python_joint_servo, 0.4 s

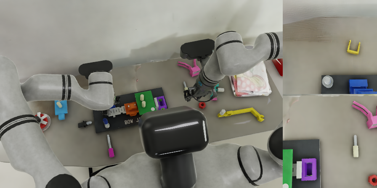R joints 70 56 -132 -121 -89 -83 262, 281 -168 132, 17 1 -98, 3 -100 0, 29. L joints -79 -71 154 112 113 70 -277, 350 123 65, 35 0 -94, 1 -100 1, 28. Camera -61 85 870, 47 -9 -88, -20 -98 0
right.servo_j([1.230, 0.978, -2.304, -2.103, -1.552, -1.445, 4.574])
right.gripper.move(0.029)
left.servo_j([-1.384, -1.245, 2.695, 1.947, 1.973, 1.226, -4.841])
left.gripper.move(0.028)

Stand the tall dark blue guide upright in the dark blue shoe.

right.gripper.move(0.028)
left.servo_j([-1.387, -1.252, 2.696, 1.946, 1.977, 1.234, -4.851])
left.gripper.move(0.041)
